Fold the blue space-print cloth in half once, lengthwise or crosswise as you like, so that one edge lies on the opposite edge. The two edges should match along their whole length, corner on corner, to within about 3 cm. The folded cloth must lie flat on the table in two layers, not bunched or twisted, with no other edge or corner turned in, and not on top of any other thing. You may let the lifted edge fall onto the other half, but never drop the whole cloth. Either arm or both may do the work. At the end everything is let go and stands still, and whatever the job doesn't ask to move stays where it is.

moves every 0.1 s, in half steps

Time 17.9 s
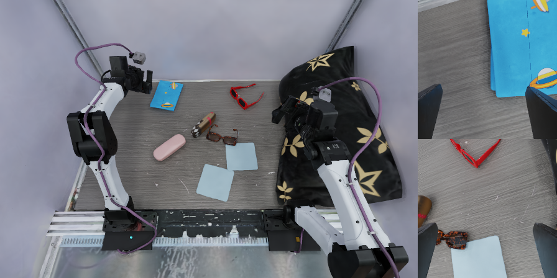C561 R566649359498541591593535486090 L420676424515560579596510474079

L490480506508500502500
L491476509511498501500
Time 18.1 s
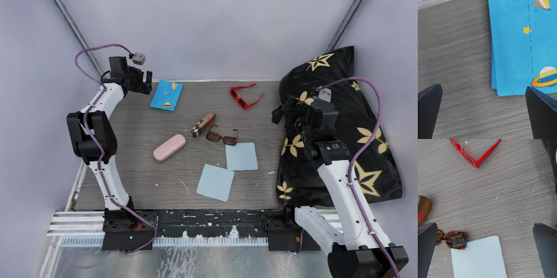C561 R566649359498541591593535486090 L419676424514560579596511474079

L496476509511500501500
L501478507508500502500
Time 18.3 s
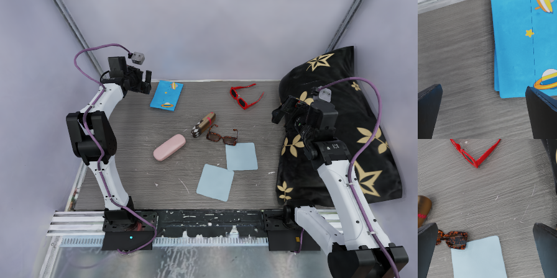C561 R566649359498541591593535486090 L419675425514558580596511475079

L502480505506500501500
L501488503
